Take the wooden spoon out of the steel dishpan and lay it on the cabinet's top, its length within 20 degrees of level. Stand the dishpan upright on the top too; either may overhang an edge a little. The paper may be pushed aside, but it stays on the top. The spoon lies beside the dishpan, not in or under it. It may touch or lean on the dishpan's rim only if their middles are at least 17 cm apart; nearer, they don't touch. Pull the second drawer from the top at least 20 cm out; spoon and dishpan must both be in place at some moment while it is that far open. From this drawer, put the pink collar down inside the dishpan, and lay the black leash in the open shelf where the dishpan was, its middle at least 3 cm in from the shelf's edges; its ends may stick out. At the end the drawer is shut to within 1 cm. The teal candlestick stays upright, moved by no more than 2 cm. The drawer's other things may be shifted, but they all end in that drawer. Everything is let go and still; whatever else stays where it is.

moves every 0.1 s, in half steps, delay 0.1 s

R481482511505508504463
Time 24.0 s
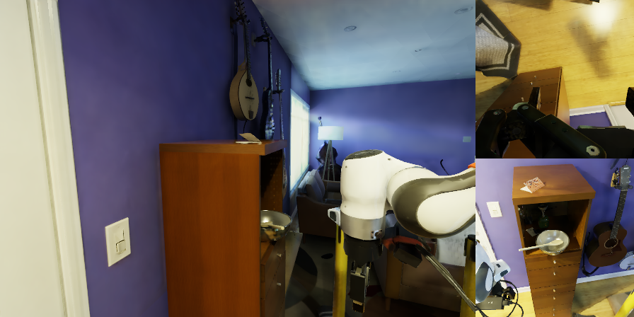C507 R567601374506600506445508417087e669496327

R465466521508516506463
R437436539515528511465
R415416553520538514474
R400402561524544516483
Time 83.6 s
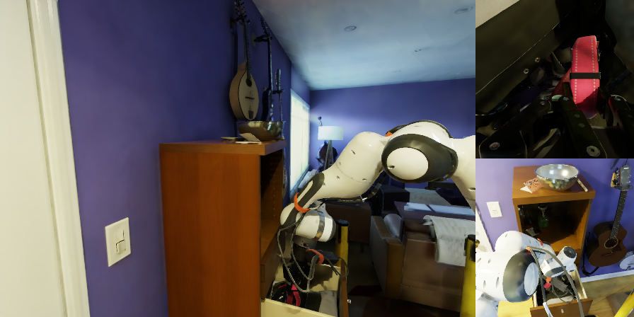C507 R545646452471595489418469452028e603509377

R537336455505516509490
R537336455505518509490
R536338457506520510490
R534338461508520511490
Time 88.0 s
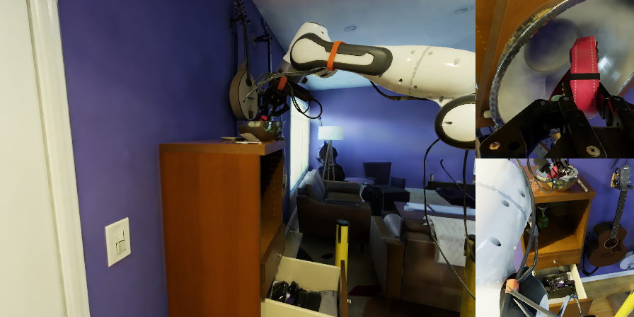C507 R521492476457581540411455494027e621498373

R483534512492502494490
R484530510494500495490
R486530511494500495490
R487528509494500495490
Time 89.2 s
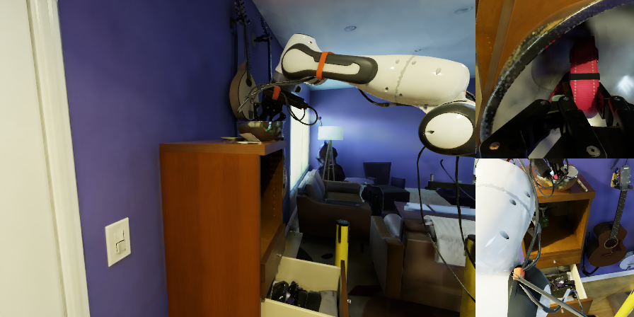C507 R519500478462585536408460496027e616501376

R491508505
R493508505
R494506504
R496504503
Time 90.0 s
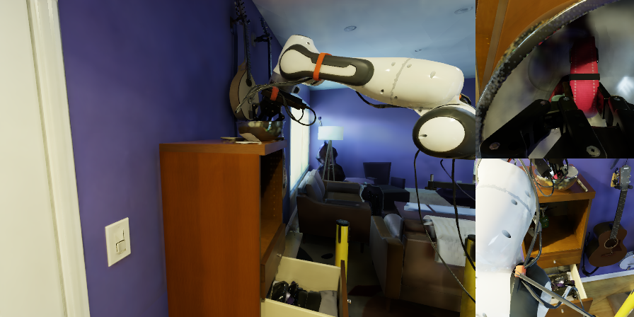C507 R518501479462586535408461497027e615502378

hold
R501502498498500499518
R501502498498500499518
R501500498500500500518
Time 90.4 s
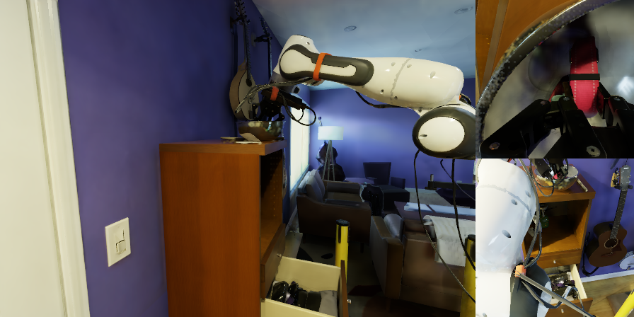C507 R518501478462586535408461497033e615502378

R500498500500500500512
R507470495505500507500
R514442489510500511500
R526410479516500519500
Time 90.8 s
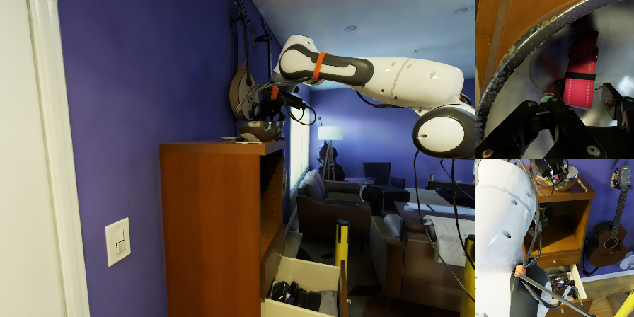C507 R518499479461585536409459497045e616501377

R538388467520500523500
R560410453516500519500
R577442441512500512500
R589472438508500506500
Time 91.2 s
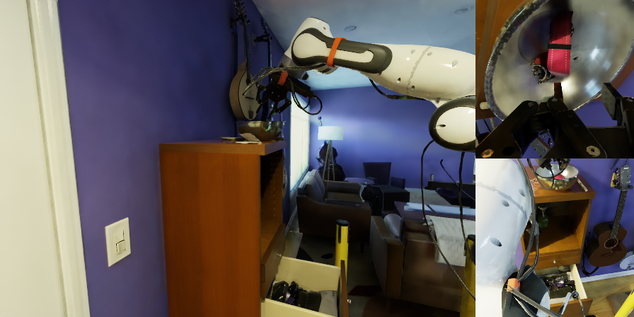C507 R524483475453577543413450493045e623497371

R593500436
R594520432
R594530429504500497500
R571532439
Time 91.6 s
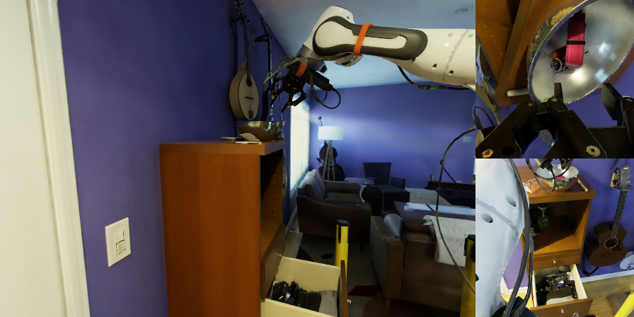C507 R537480469452576544414449494045e636492362

R565546438502500496500
R562558439501500494500
R567568439502502492500
R554558448503504495500
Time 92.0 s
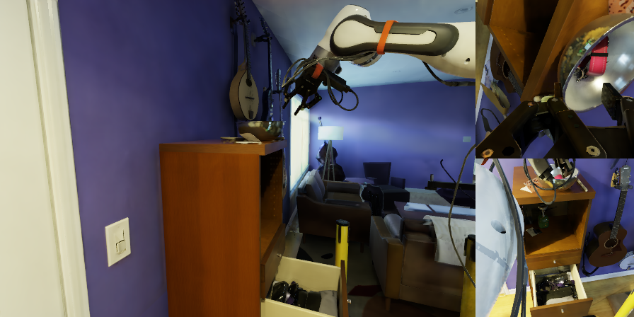C507 R547485463454578542413452495045e646490354

R554564448503506495500
R553570450503506495500
R557580450502508492500
R549568457503506493500
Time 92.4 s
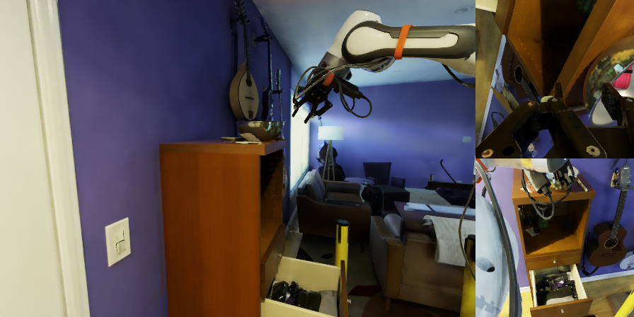C507 R554494457458581541411455497045e654491348

R546574464503508493500
R543582470503508493500
R542594471503510490500
R534578476503508493500
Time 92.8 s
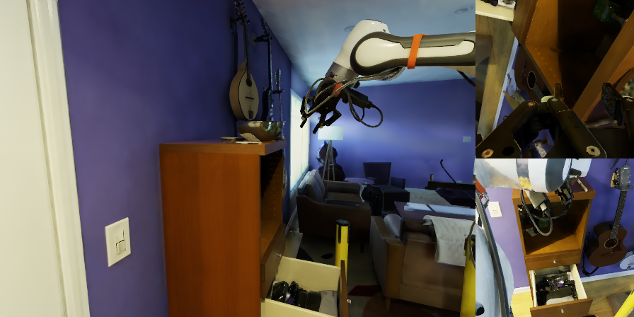C507 R559502454461583540409458500045e659491344

R528582482505508494500
R523586489505508494500
R523598493504508491500
R519580493504508491500
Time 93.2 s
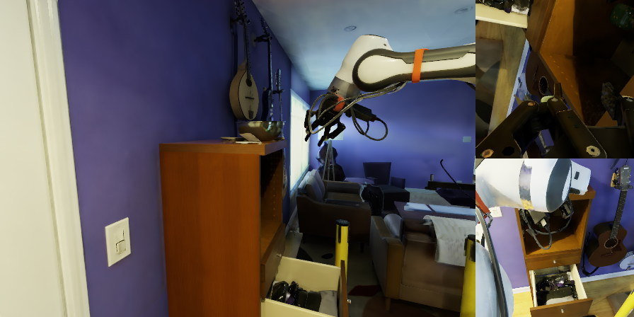C507 R563516454466585539408462504045e662492341

R514582498504508491500
R511584501506508492500
R511594505506508492500
R507578503505506494500
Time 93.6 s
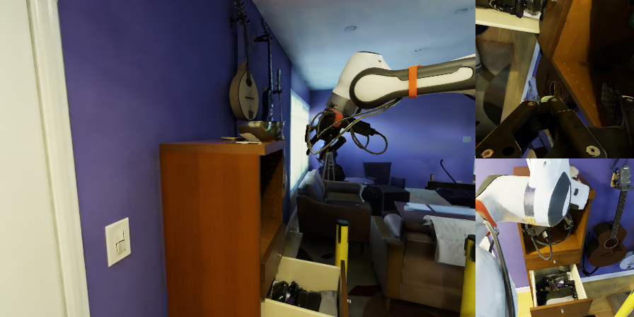C507 R565526455470587539407465507045e662492340

R505582507504506491500
R504584511504506491500
R505594513505508489500
R503580512506506492500
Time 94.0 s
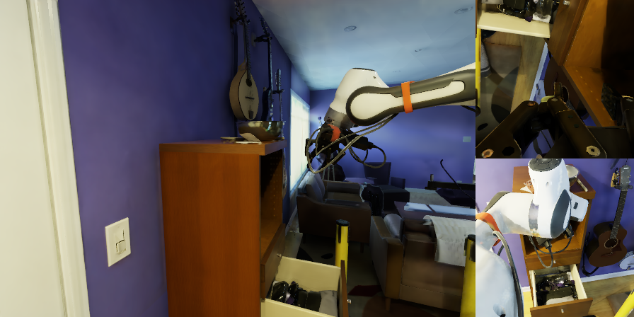C507 R566540457475589538405469510045e660492341

R503582512504506491500
R503584512504506491500
R503594512504508491500
R502578510504506491500
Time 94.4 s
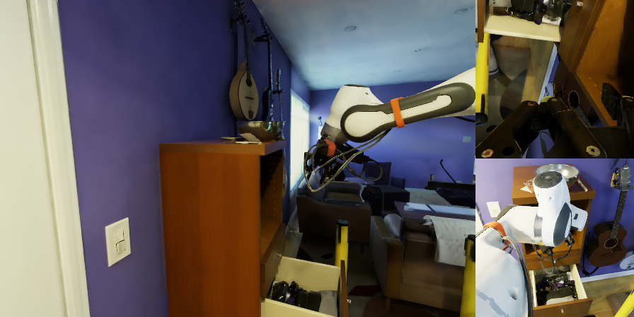C507 R567551459479591537405473513045e657491343

R500582509504506491500
R502584510504504491500
R503592512504506491500
R502578510504504491500
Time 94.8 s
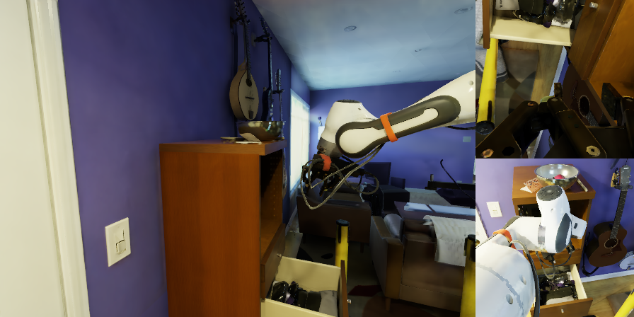C507 R567562461483592536404476516045e654491346

R500580509504504491500
R499584511504504491500
R501594512504504491500
R500578509503504493500
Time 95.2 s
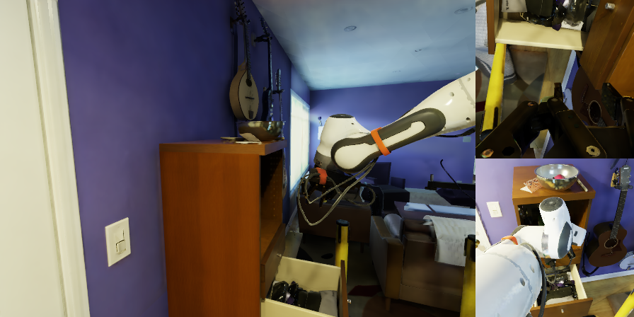C507 R568575464489593535404481519045e648490350

R498582508503504493500
R498582508503504493500
R500592509503504490500
R499576506503502493500
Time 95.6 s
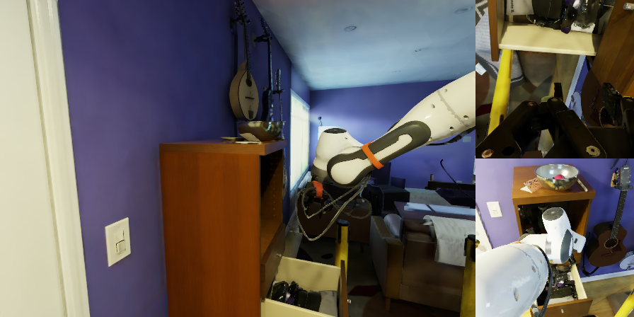C507 R569586466493594534404485522045e644490355

R497580507502502492500
R497584507502502492500
R497592510502502492500
R494576508503502495500
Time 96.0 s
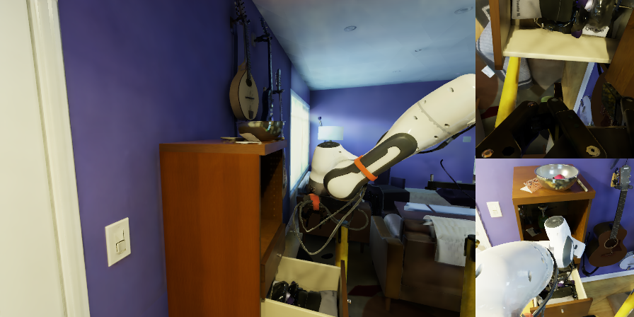C507 R570599468499595532404490525045e638492362

R493578510503502495500
R492580512503502495500
R491588514503502495500
R489572513
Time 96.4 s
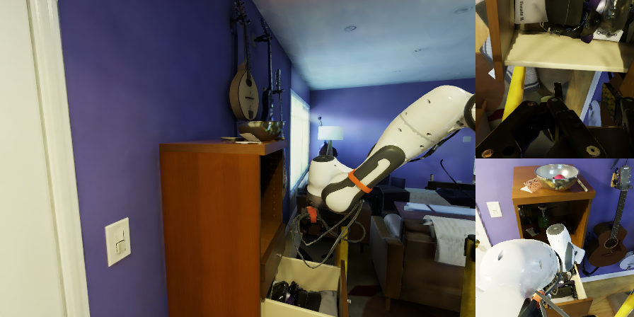C507 R571611470503595531404494528045e632494368

R487578514502500496500
R486580515502500496500
R485588517
R487574514504498497500
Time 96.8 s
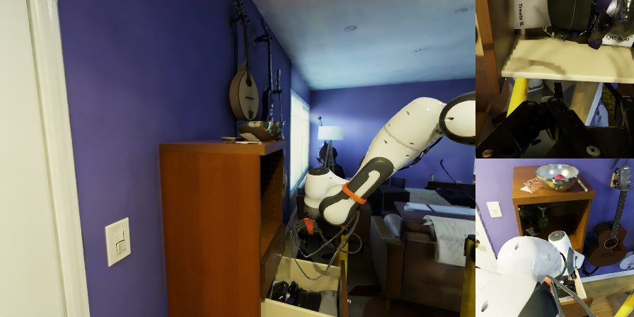C507 R571623473506595529404497529045e626497375

R486578515
R486582515503498499500
R483590516
R483574512
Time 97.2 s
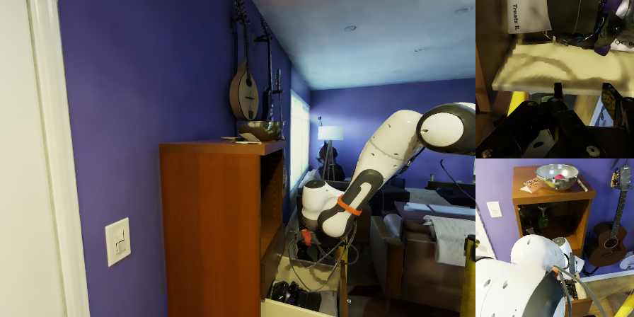C507 R571635475507595529405498530045e620502382

R481578513
R479576512
R479572512
R478568509
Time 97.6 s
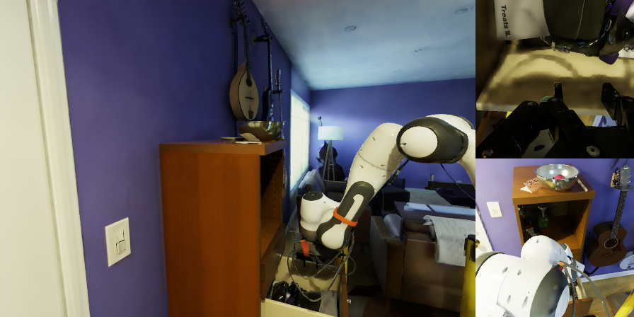C507 R571646478508595529405499530045e615508389

R479550503
R478540500
R479530499
R479526497
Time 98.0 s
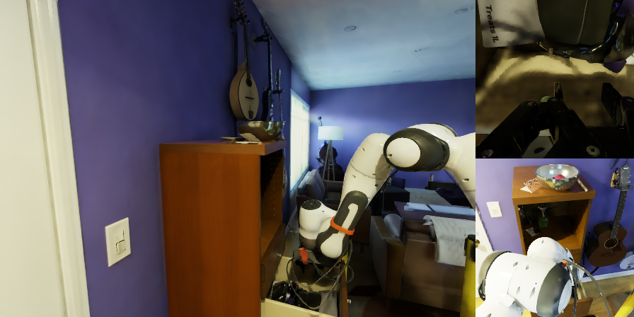C507 R570653480508595529405499530045e612512393

R480524495
R479522492
R480520491
R480520491
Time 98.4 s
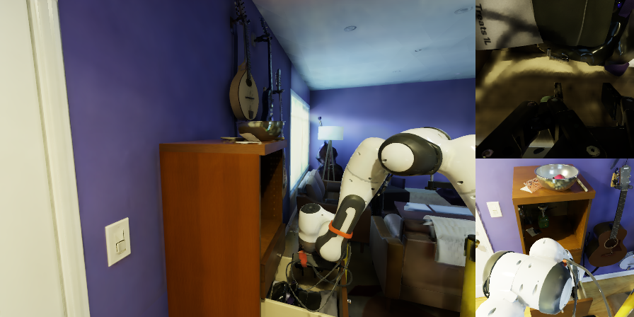C507 R570657481508595529405499530045e610515395

R480520491
R481514489
R481508489
R482502487
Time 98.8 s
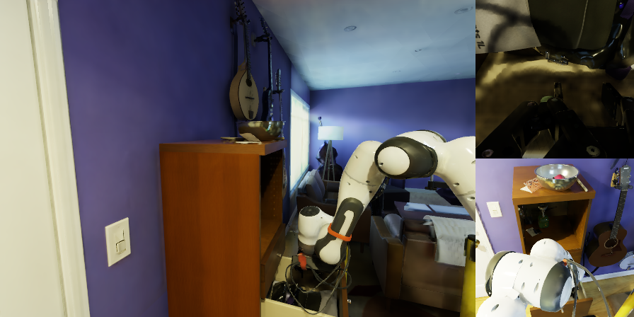C507 R570660482508595529405499530045e609517396

R482500487
R485500486
R485500484
R487500485
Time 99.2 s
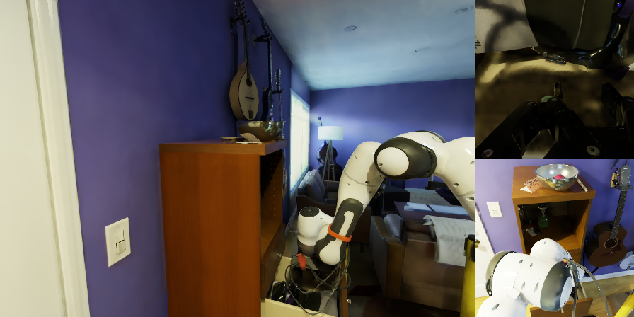C507 R568660482507595530404498530045e608517396

R493500486
R499500488
R503498493
R504496495
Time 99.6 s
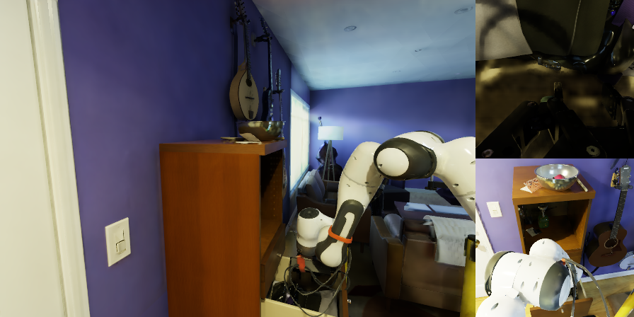C507 R567660481506595530404497529045e608517396

R504496497
R503494499
R501494498
R501494498
R501494498
R501496498
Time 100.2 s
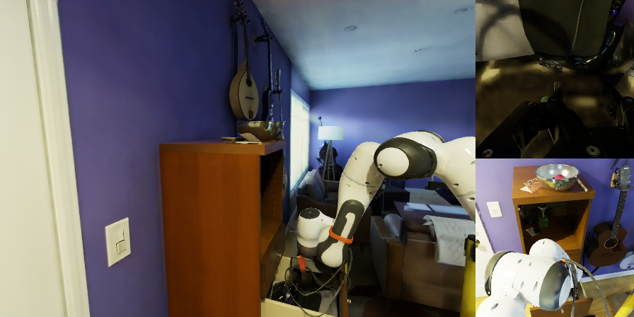C507 R568660481506595531404497529045e608517396

hold
hold
hold
hold
R495520506500506500460
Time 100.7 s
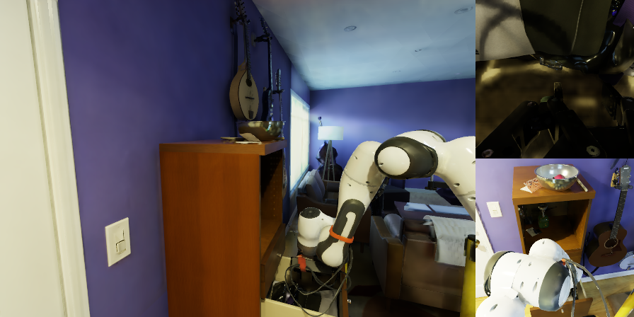C507 R568660480506595531404497529045e608517396

R490538515500510500460
R485556522501512503460
R480570528501514503467
R479562530501512503476
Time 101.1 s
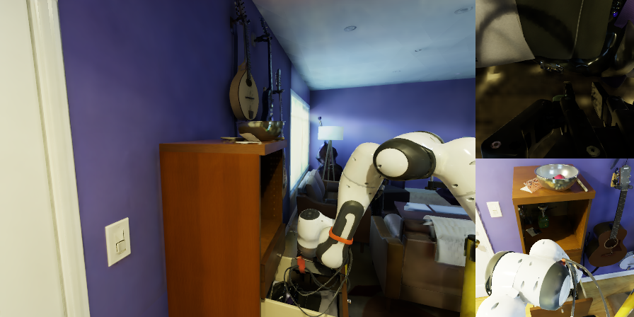C507 R568663480507595530406497533016e607519397

R479562530503510504485
R479556530503506504494
R481546526503506504500
R483544523
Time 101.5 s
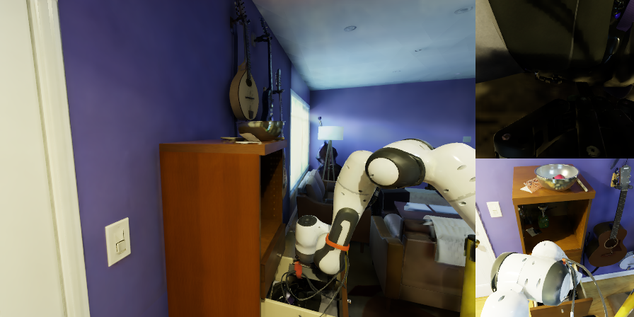C507 R567669482508595530407496536000e604524399

R484542519
R487540518
R488534516
R488532516
